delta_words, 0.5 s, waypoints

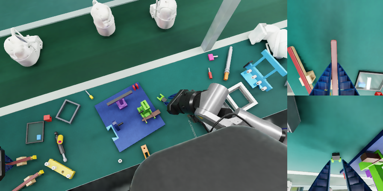R 108 841 274, -37 87 32, -66 0 -75, 26. L -535 835 1, -6 100 -2, -26 0 97, 12. Camera 878, 0 94 33, 100 0 0

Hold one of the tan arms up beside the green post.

R right 0 close 1 L right 119 up 54 away 142 tipaway 5 cw 15 tipright 3 close 12
